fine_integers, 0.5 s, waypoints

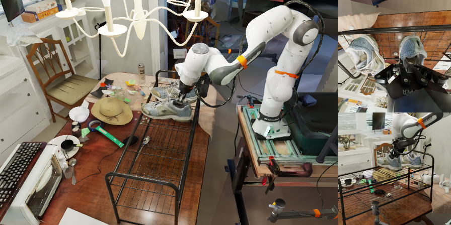R 532 129 419, 22 -20 -95, 25 96 -14, 12. Camera 555 1106 1171, 2 -77 -64, -100 -3 0
53181,12947,41936,3387,28603,-2516,1193

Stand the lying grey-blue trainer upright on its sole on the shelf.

52267,11912,42366,3874,28285,-2142,0
